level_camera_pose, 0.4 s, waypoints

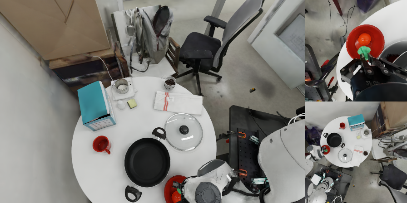R 155 810 -58, -1 100 -1, -96 -1 29, 20. Camera 903, 1 89 46, 100 -1 0
R539702235499600499404499529020

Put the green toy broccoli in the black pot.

R525676244500600500405500467000
